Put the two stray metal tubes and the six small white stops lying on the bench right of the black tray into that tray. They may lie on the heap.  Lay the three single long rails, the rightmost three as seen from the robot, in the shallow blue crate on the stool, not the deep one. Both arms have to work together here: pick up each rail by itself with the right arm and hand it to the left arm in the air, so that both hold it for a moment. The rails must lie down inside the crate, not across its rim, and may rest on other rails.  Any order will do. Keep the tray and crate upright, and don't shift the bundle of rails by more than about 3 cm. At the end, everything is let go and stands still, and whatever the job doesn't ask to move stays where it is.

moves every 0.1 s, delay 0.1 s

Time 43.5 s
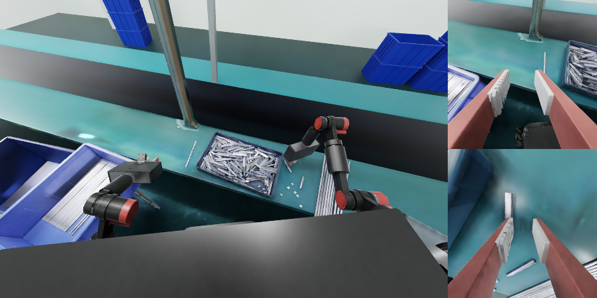C554 R589682354500600500595500532023e597623286 L422640336501561579600499499030e415636220 E494554

R497501498500501500500
R498501498
R498501498500502500500
R497501498
R497501498
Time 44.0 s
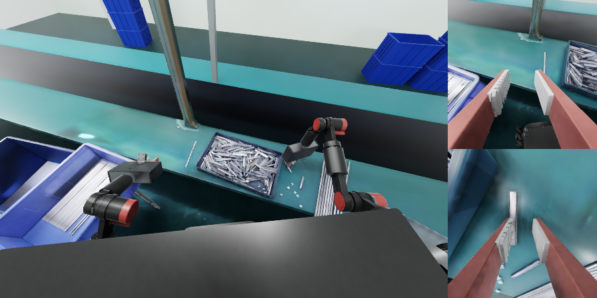C554 R588682353500600500595500530023e596624285 L422640336501561579600499499030e415636220 E494554

R497501498500502500500
R497501498
R497501498
R497501498500502500500
R497501498
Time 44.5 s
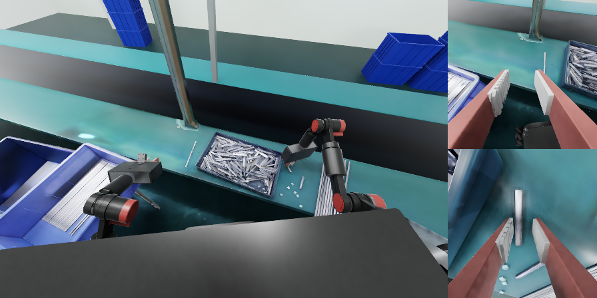C554 R586683352500600500596500527023e595625284 L422640336501561579600499499030e415636220 E494554

R498501499
hold
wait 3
R500501500500501500500
R499503500
R500503500499501500500
